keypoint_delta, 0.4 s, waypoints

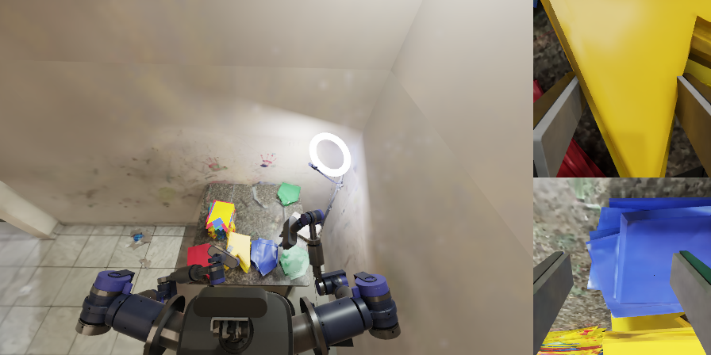R 105 1209 507, -31 95 5, -11 2 -99, 50. L -186 1214 423, 5 92 38, 88 14 -45, 45. Camera 1356, 1 78 63, 100 -2 0

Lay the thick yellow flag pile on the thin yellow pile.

R500500500500500496501500505 L488537497459495520537507481
